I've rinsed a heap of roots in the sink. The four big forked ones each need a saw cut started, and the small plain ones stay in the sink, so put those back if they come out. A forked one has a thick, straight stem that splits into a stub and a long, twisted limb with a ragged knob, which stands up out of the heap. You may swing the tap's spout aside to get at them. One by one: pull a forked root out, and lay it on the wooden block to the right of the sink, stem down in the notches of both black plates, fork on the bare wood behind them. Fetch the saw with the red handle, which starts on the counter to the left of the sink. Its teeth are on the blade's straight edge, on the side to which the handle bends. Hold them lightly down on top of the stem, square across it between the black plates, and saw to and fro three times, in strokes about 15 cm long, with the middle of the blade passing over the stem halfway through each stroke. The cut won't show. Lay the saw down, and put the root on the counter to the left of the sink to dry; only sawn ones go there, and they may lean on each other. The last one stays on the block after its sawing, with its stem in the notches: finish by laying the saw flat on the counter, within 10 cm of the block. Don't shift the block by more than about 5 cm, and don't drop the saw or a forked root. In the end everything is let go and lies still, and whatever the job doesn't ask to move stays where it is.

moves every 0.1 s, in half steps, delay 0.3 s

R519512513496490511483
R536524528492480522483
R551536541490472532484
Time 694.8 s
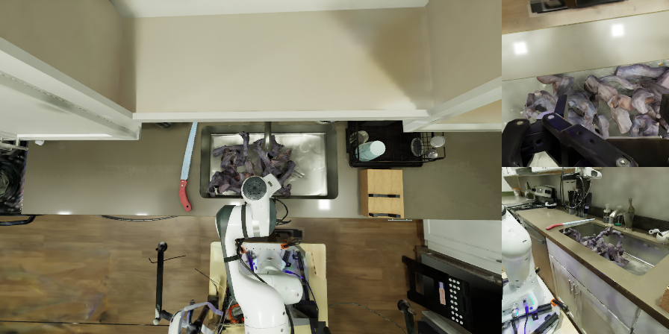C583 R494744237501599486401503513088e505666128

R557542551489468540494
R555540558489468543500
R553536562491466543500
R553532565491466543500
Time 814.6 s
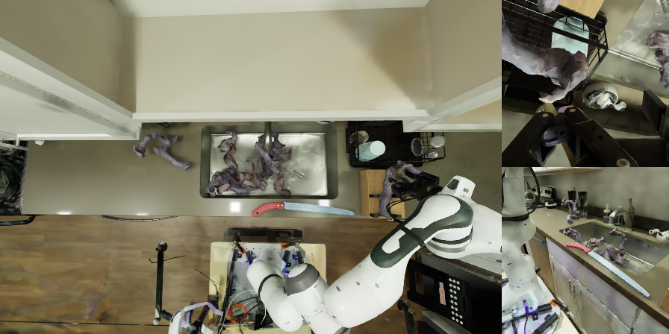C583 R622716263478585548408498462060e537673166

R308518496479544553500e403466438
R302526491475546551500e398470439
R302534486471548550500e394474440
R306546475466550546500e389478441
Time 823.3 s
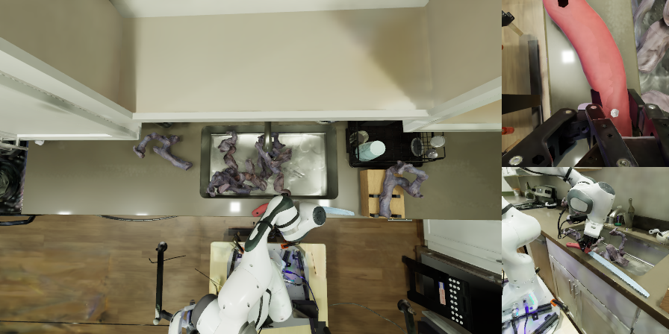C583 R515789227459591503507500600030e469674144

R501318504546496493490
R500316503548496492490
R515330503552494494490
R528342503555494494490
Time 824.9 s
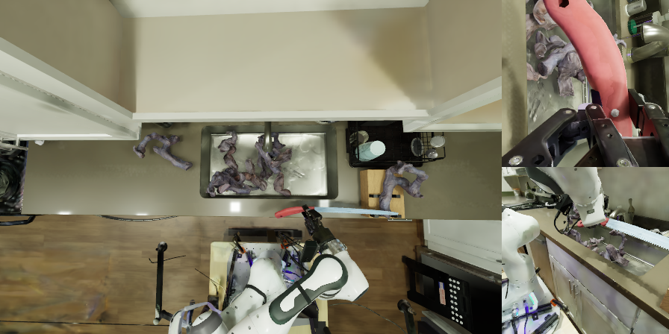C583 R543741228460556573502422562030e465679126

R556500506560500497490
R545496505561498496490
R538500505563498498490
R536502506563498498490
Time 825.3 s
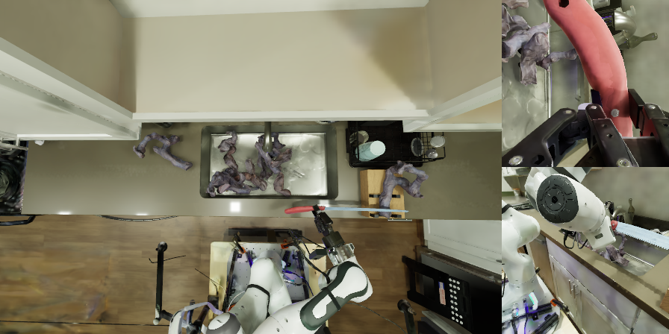C583 R553742230460534585501407538030e478671129

R529516507544500500490
R523524507527500501490
R519522508514500501490
R515512509510500500490
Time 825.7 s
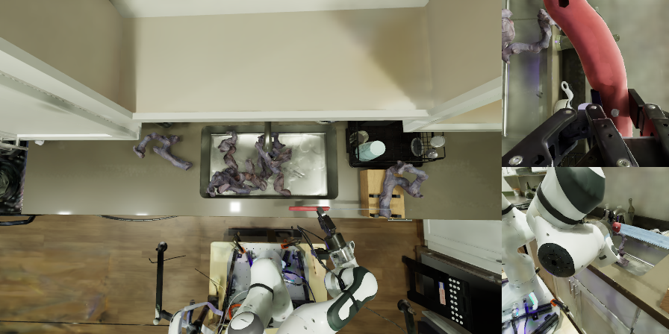C583 R557743229460509591500400510030e493666133

R514504507508500501490
R512502505508500501490
R512504505508500501490
R512506505507500499490
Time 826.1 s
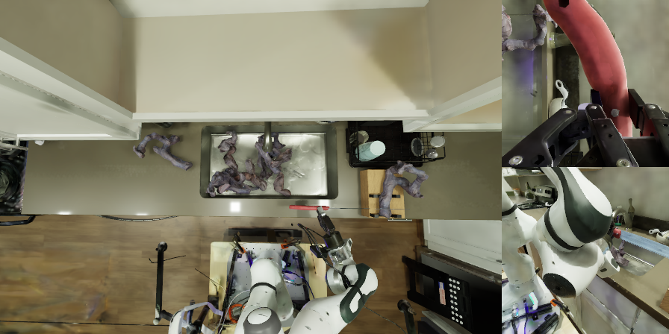C583 R558748229460503592501400504030e503665137

R512502505506500501490
R512498505
R512494505
R511494507
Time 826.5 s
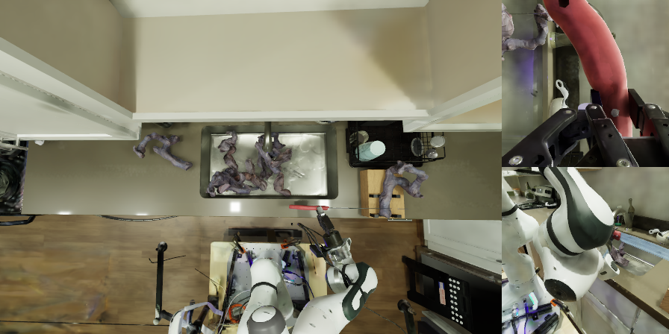C583 R558750229460502592500400502030e506664138

R511494507
R509494505
R508496504
R504498502
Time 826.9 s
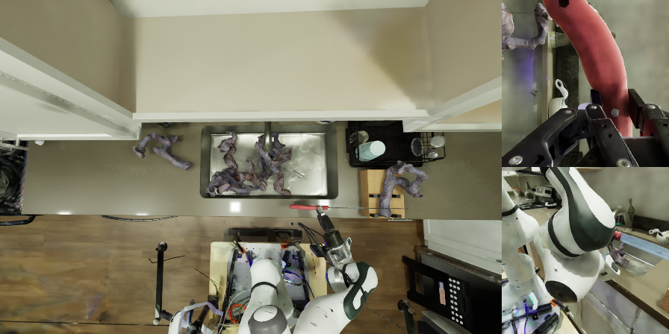C583 R559750230460501592500400501030e507664139

hold
hold
hold
hold
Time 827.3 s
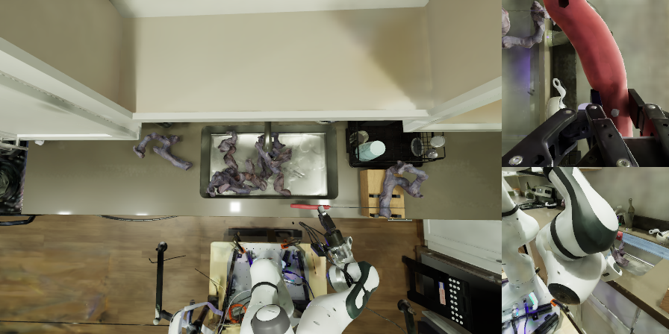C583 R560750230460500592501400500030e509664139

R508512504500500497490
R519526508
R547528510
R573528510
R586524510
R598520506500500500490
R601518503500498503490
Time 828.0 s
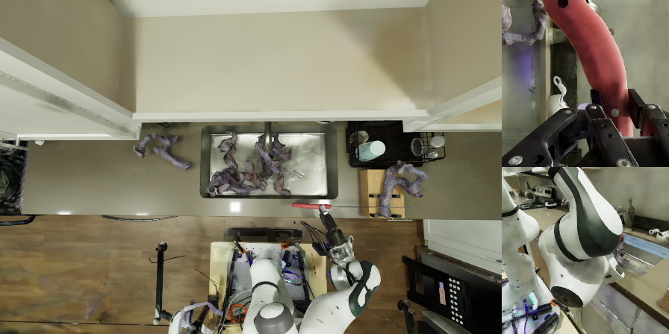C583 R563751231460500592500400500031e512664141

R601514500
R604512498
R604510495
R603508493
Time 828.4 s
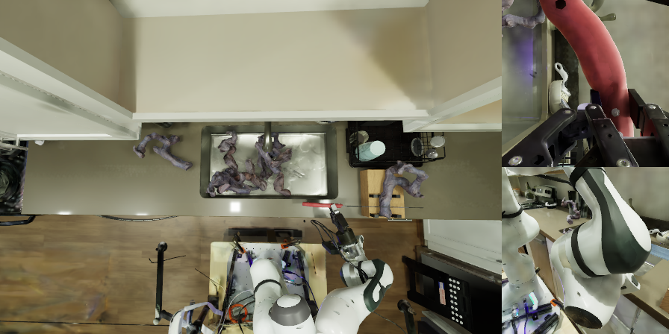C583 R576753232461500592500400500031e524666147

R602506492
R603504490
R556500490
R510496490
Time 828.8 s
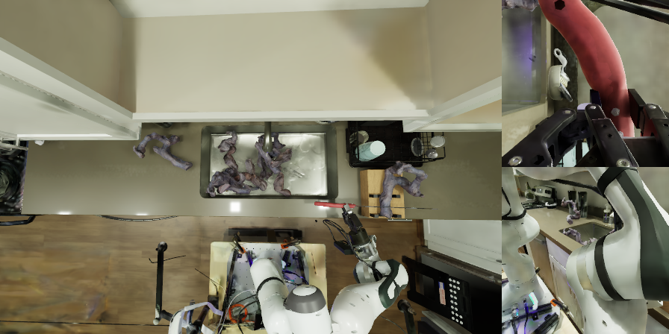C583 R590753232461499592500400499031e534669152

R457496489
R423494488
R400494489
R379496488
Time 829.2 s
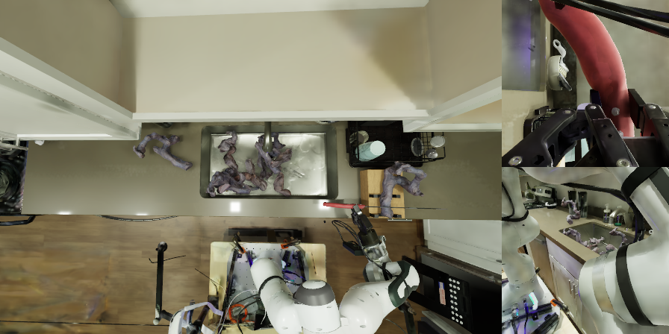C583 R598753231460499592500400499031e539671154

R370498490
R370500490493500498490
R367502492493500495490
R364502492493500495490
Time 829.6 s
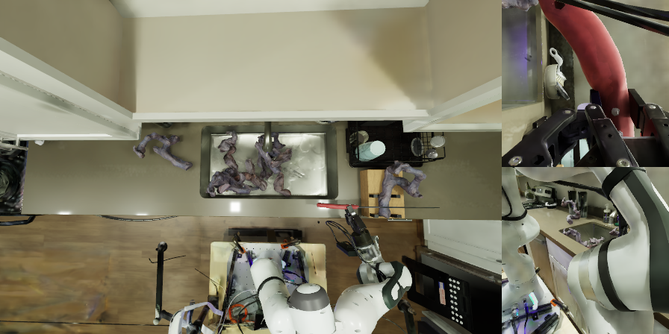C583 R589752231460496592503400498031e534669151

R370504493493500495490
R380506495495500494490
R391506499495500494490
R440512505495500494490
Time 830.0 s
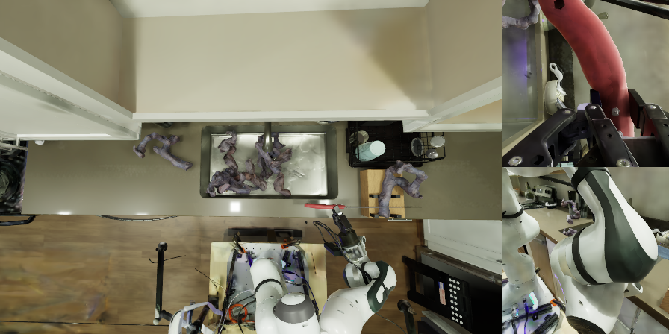C583 R574751231460496592504400498031e524666146

R486518511496500495490
R533520512496502495490
R566522511
R586524510
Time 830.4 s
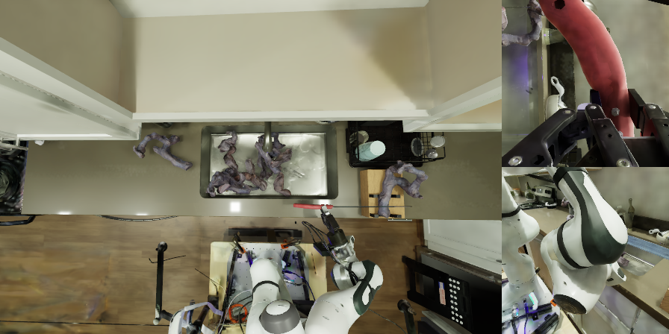C583 R563751231459497591504400498031e515665143

R599522504
R605518499
R603514496
R606510494
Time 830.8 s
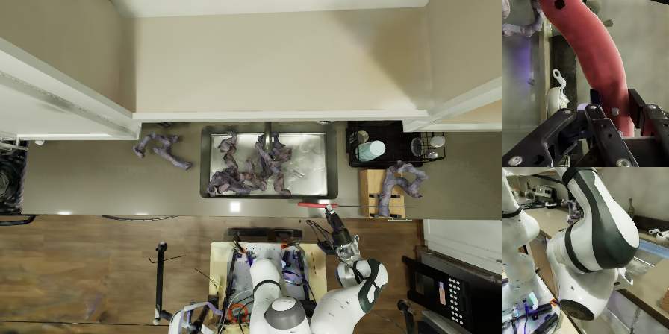C583 R571752232460499592502400499031e520665145

R606508494
R603508493
R593506491
R585504490495496504490
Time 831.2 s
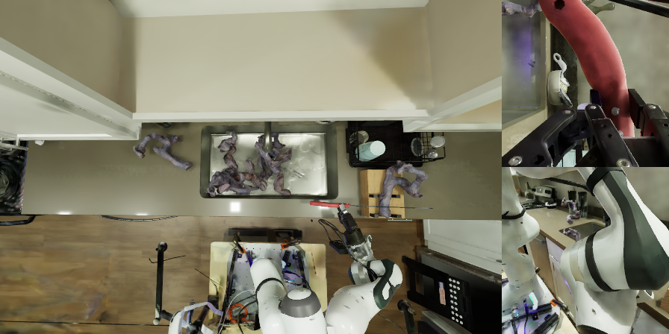C583 R585753232461499592501400499031e531668150

R540500488495498504490
R498498488495498504490
R451498488
R420496488
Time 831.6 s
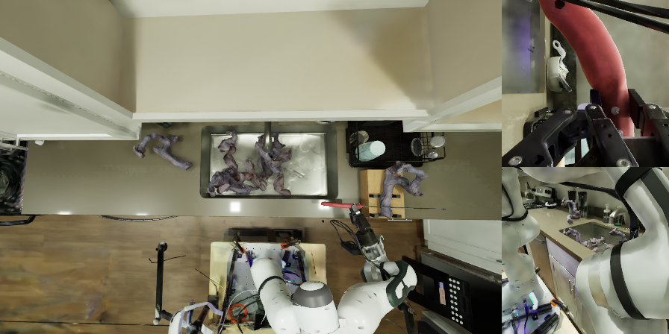C583 R597753232461498592500400498031e539671153

R396496487
R378496486
R369500488494498499490
R370502490493498498490
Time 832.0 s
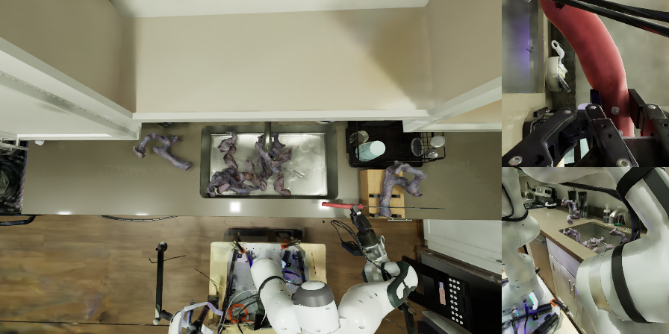C583 R595752231461497592502400498031e538671153

R369504491493500495490
R369504491493500495490
R372504491493500495490
R380506495493500495490
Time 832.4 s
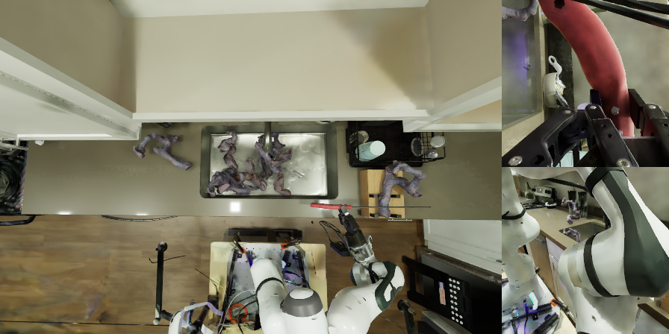C583 R582751231460496592504400497031e529667149

R391508499495500494490e395490467
R437514505495500494490e443494487
R485520510495502494490
R535524505495502497490
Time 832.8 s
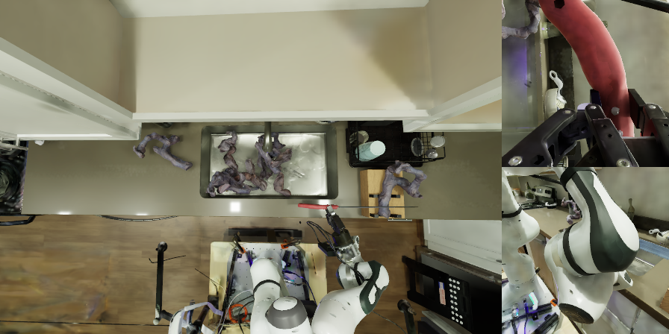C583 R567751231459496591504400498031e519665144

R568524504495502497490
R589526502
R602522502
R605518499
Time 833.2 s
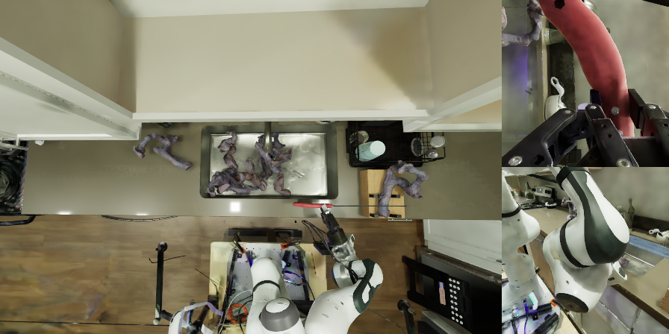C583 R564751232459497591503400499031e516665144

R603514496
R603512490
R603510490
R599510489
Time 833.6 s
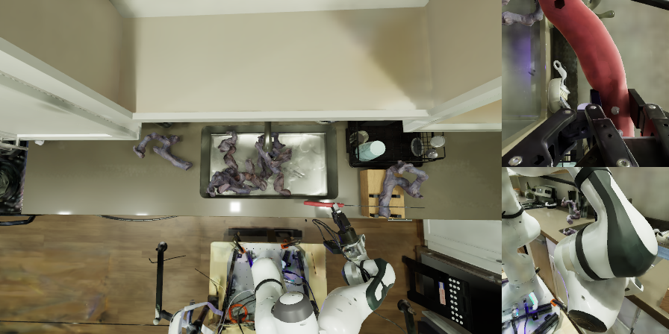C583 R578753233461499592501400499031e525666148

R591508488497496503490
R581506485497496503490
R527502486495496504490
R476500486494496502490
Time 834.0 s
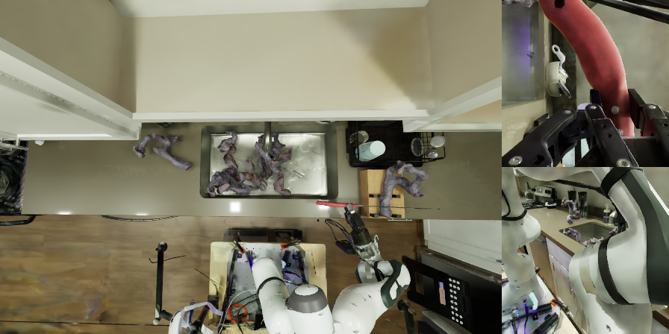C583 R592753232461498592501400498031e535669151

R445498486494496502490
R415498484494496502490
R389498485494496502490
R374500484493498501490
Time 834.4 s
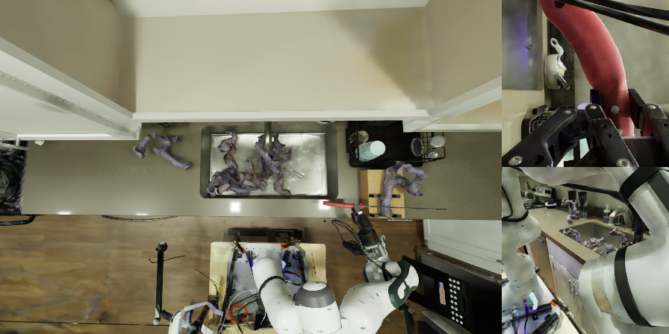C583 R598752232461497592502400497031e540671153

R365502486493498498490
R363504488492500496490
R367504490492500496490
R366506491493500495490
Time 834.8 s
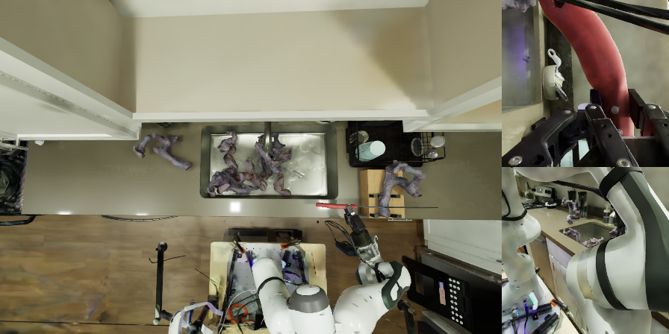C583 R588751231460495592504400497031e534669151

R373506493493500495490
R384508494492500494490
R402508494492500494490
R433476500493502495490
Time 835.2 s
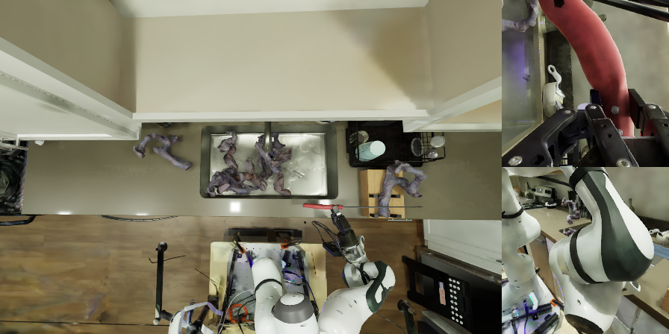C583 R573751230460495591505400497031e523666146

R463442505493502495490
R479446506495502497490e410500478
R488460504495502494490e428502484
R490482500495504494490
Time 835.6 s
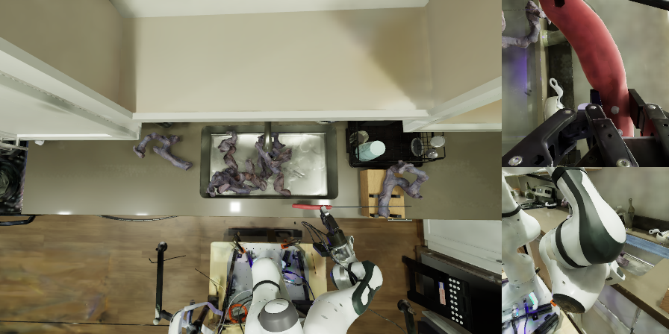C583 R562749230459496591505400498031e513664143

R492498496495504497490
R493504495496506498490
R493506495496504498490
R495502497496504498490
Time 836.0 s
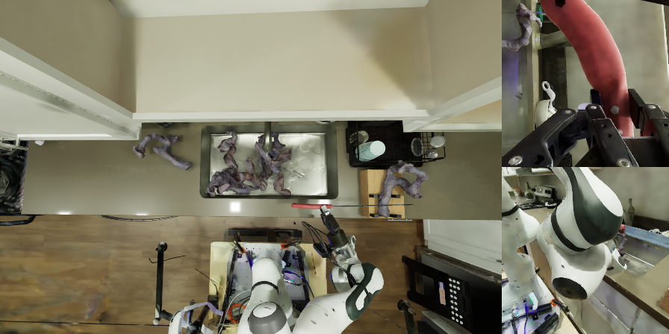C583 R561743231458497591503400498031e506664141

R495498497
R496496498
R499496498
hold
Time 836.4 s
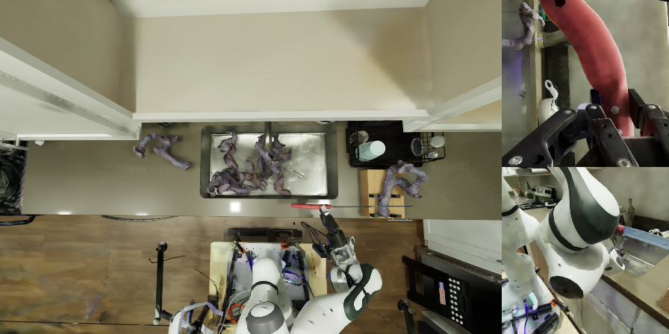C583 R560744231459498591503400500031e504664141

hold
R501504502
R501504502
R496496501486500501490
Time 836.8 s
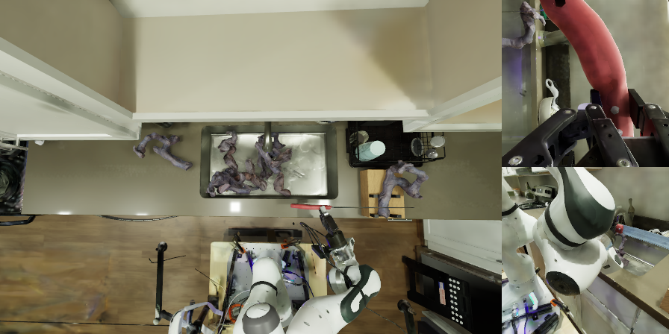C583 R560743231460499592502400500031e501665140

R490488500472500500490
R482482500458500499490
R472478494449498498490
R466480489443498497490
R463484486442498496490
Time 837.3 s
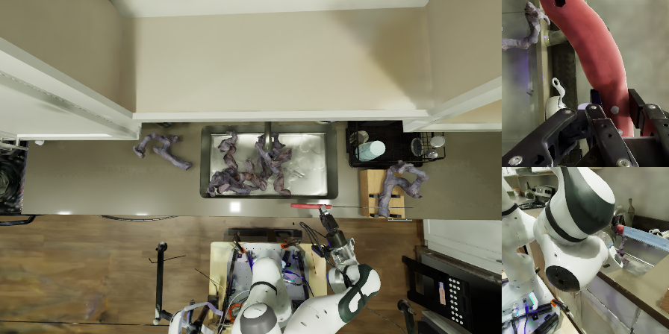C583 R560744232461505592505400507031e498665139

R455488485442498496490
R450490486442500496490
R439490488441500497490
R429490489442500496490
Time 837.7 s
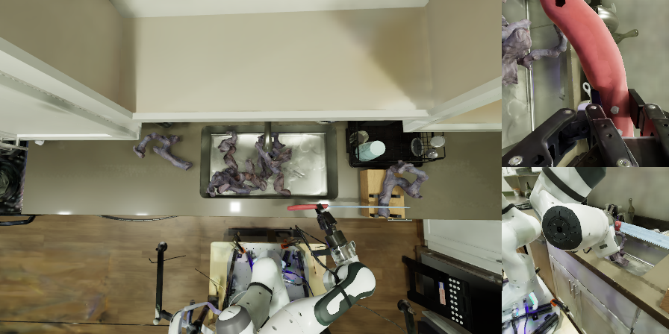C583 R555741231460528587506406533031e481669135

R421488489445500496490
R416488489448502496490
R409486489451500496490
R404486490452498498490
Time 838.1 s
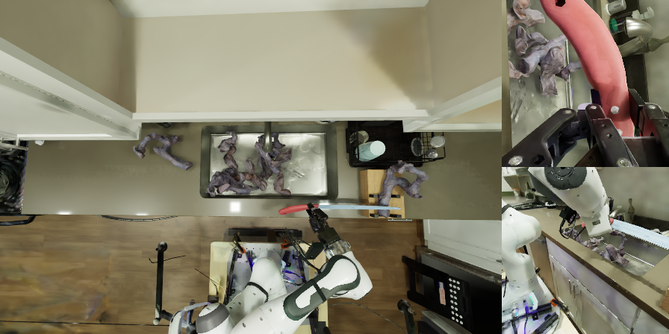C583 R545741231459551575506419558031e466677133

R404492490450498499490
R407500491448498499490
R417520490448496499490
R427536493448496499490
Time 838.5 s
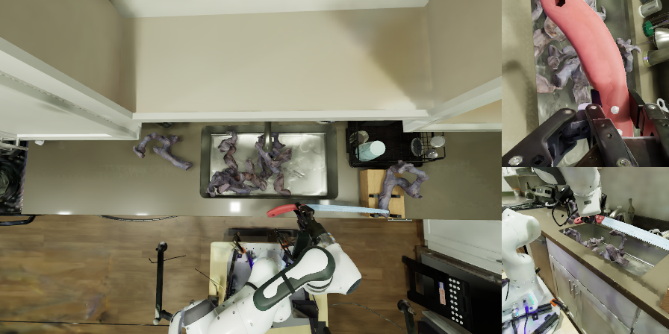C583 R532741230460568561507436576031e454686131

R445556493449496501490
R461570493453496502490
R475558495461494503490
R486560499467494504490
